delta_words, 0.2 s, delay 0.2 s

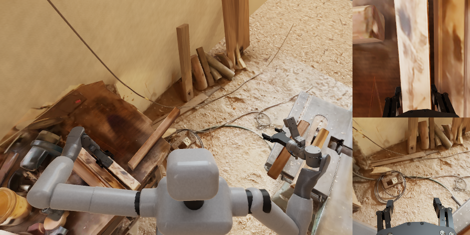R 472 990 513, -31 58 76, 92 -1 38, 72. L -407 1141 411, 26 96 -13, -61 6 -79, 51. Camera 1194, -2 85 53, 100 2 0

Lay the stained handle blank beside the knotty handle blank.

L down 1 near 2 tipnear 1 open 14
